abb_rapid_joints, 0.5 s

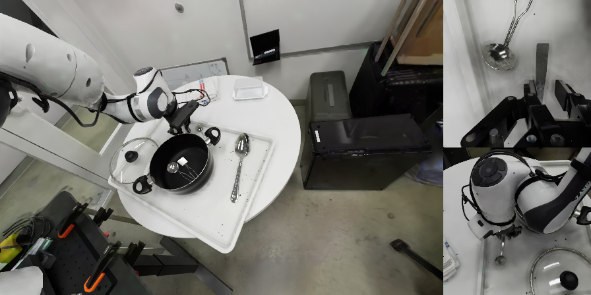R joints -8 70 18 -84 -34 149 -60, 647 102 20, -1 0 -100, -100 2 1, 30. Camera 391 -463 604, 35 49 -80, 52 -81 -26
MoveAbsJ [-8.4,70.3,17.9,-84.2,-34.2,149.2,-59.6], vmax, fine, tool0;
g_MoveTo 30.3;

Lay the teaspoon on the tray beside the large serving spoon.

MoveAbsJ [-8.3,71.2,18.0,-83.1,-34.3,149.4,-59.8], vmax, fine, tool0;
g_MoveTo 30.5;
